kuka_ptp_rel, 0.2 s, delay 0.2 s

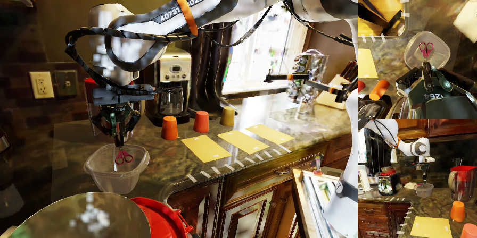R joints 16 26 -3 -91 0 117 56, 661 161 129, -1 0 -100, 67 74 -1, 8. Camera 326 593 416, 31 -87 -37, -94 -35 4

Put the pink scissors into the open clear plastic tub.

PTP_REL {A1 -0.15, A2 2.51, A3 0.00, A4 -0.63, A5 0.11, A6 3.18, A7 -0.14}
GRIP(0.1)
